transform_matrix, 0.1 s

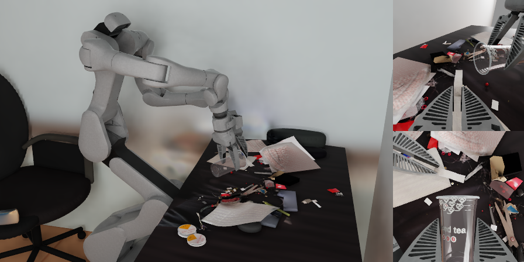R 505 23 74, 13 21 -97, 85 -53 0, 78. L 523 180 52, 58 -60 -55, -73 -68 -4, 17. Camera 967 -1665 860, -32 88 -34, 94 34 0
right matrix: 0.515 0.848 0.129 0.505 0.821 -0.531 0.211 0.023 0.247 -0.003 -0.969 0.074; gripper: 0.078
left matrix: 0.346 -0.734 0.584 0.523 -0.429 -0.677 -0.597 0.180 0.834 -0.044 -0.550 0.052; gripper: 0.017

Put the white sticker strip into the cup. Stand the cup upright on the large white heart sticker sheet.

right matrix: 0.500 0.856 0.131 0.505 0.828 -0.517 0.215 0.023 0.251 0.001 -0.968 0.074; gripper: 0.077
left matrix: 0.345 -0.734 0.584 0.522 -0.429 -0.677 -0.598 0.179 0.835 -0.044 -0.549 0.054; gripper: 0.016
